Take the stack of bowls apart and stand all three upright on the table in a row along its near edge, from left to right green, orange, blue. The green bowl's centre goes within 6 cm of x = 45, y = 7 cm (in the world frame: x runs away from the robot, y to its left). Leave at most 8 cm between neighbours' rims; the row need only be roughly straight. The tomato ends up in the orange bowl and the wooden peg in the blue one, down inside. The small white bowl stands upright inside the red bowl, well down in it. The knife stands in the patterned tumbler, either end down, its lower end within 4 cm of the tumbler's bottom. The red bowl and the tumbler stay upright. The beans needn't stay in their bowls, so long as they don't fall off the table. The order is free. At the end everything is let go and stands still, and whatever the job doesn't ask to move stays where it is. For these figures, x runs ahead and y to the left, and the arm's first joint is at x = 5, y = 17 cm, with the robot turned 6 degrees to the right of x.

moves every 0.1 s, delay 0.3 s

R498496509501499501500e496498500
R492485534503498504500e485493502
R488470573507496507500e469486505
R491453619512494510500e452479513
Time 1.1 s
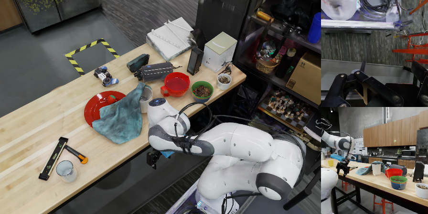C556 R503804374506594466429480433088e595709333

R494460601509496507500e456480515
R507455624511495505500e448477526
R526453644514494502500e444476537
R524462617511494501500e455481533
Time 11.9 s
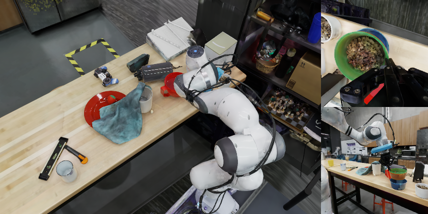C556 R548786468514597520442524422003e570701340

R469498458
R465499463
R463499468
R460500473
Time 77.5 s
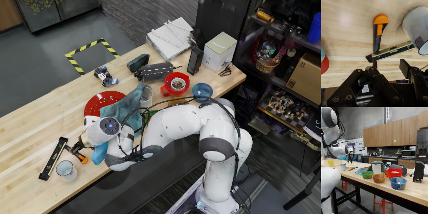C556 R405790390443580516448480417049e548700361

R498498500
hold
hold
hold
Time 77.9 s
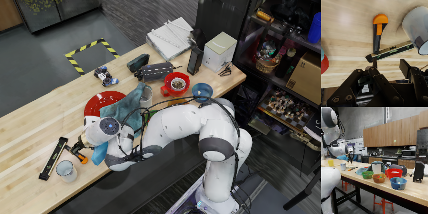C556 R405790390442580516448480417049e547700361

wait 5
R503506499503500500500
R504511497505500501500
R506519495508501503500
R506520495507501503500
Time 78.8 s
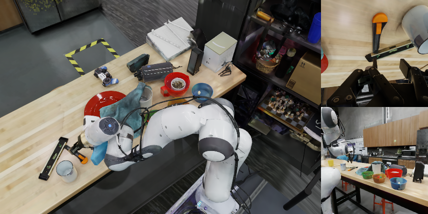C556 R405790390442580518448481417049e547700362

R508523493507500504500
R508521493506500504500
R509525491506500505500
R509529490506500504500
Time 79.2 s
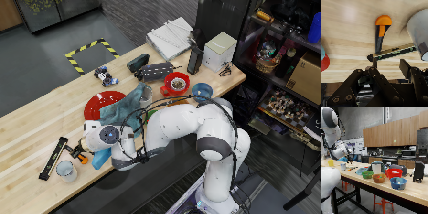C556 R405795389441577526447489416049e545701362

R506524491504500504500
R503527492502499503500
R500529494502499502500
R498530495
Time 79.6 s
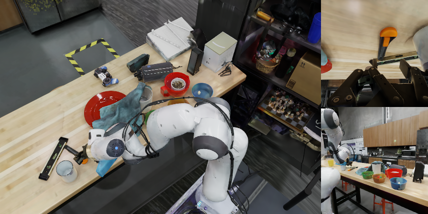C556 R408803388439572532447493415049e542702364

R497529495
R497519495
R497510495
R498503495
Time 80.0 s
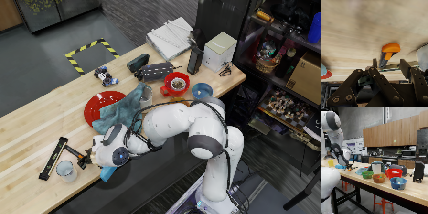C556 R409810388438571534448495415049e539703365

R499500495
R500500495
R501501495
R501501496499500500460
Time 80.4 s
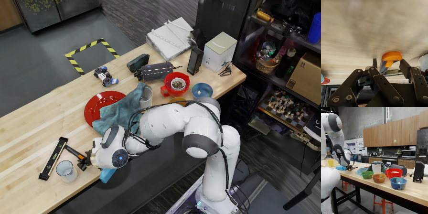C556 R408813388438571534448494415049e536704366

R502501498499500500460
R502501499500500500460
R502501500500500500463
R502501500500500500465
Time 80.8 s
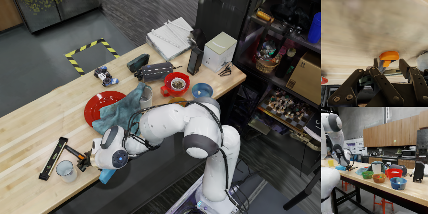C556 R407812387437571533448494415037e536704366

R502501500500500499465
R502501500500500499465
R502501500
R502501500
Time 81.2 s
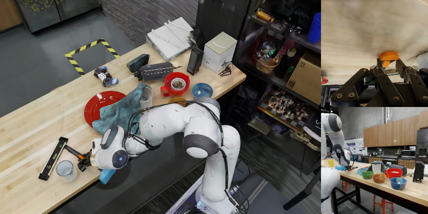C556 R407812387437570533448493415035e536704366

R502501500
R502501500
R502492500
R502482500
R502459500
R503438500
R505433499
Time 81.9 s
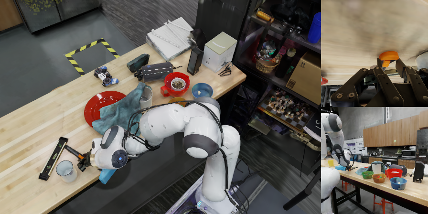C556 R407812387438571533448494415035e537703365

R508439498502499502490
R510460498
R509478497
R507490497
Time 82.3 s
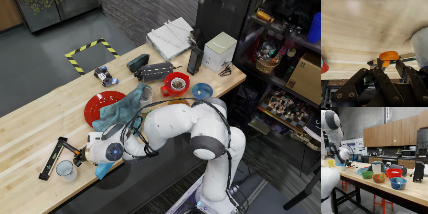C556 R406797387438572532447493415035e543701363

R504494497
R502494497
R501493497
R501493497
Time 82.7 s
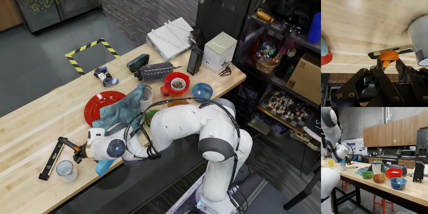C556 R408793387438572533448494415035e548700361

R502493499
R502496500
R502498501
hold
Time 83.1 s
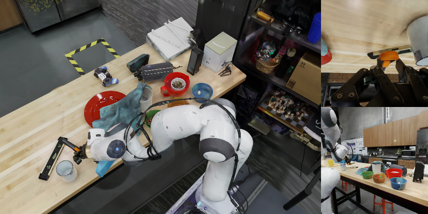C556 R408792386438571533448494415035e548700361

hold
hold
hold
hold
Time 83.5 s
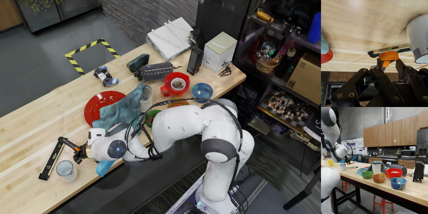C556 R408791387438571533448494415035e549700360

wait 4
R498499501499501501490e498500501
R495496502495506503490e498500501
R492490505490512505490e498500501
R488483507484521508490e497500500
R483475509478529511490e497501500
R481469510473535514490e497501500
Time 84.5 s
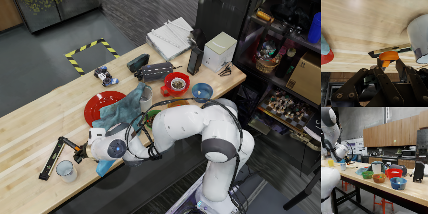C556 R408791387438571533445490417035e549700360

R480466509468541515490e496501500
R480465507464545516490e495501500
R481465503460548516490e495501500
R482466497457550516490e494501500
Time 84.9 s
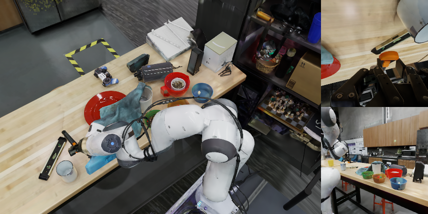C556 R404783390441574533423461450035e549700360

R483468491454551515490e494501501
R484469485452551513490e493501501
R484470479451550511490e492501501
R484471474451547509490e492502501
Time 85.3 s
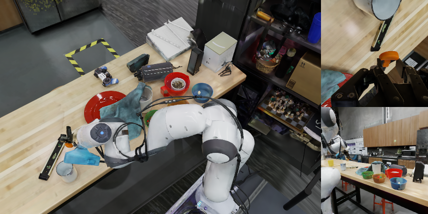C556 R401775389444578529419441503035e549700360

R485471469452544506490e491502501
R485473467454541504490e491502501
R485474466457537502490e490502500
R486475467461532500490e490502500
